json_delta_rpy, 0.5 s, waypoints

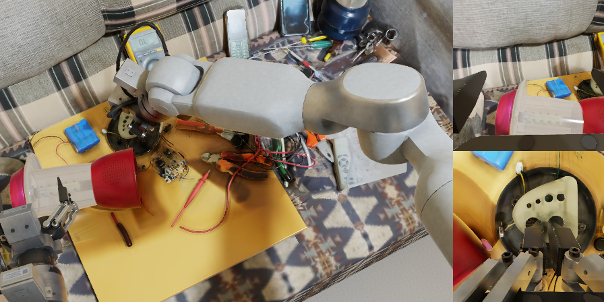R 655 7 48, 32 27 -91, 62 -79 -1, 8. L 534 215 238, 94 -13 -30, -15 -99 -2, 98. Camera 123 51 1076, 35 -18 -92, -45 -89 0

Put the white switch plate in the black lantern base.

{"right": {"position": {"x": -0.3, "y": 0.4, "z": -30.6}, "rotation": {"roll": -0.3, "pitch": -0.2, "yaw": 0.2}, "grip": 0.00}}
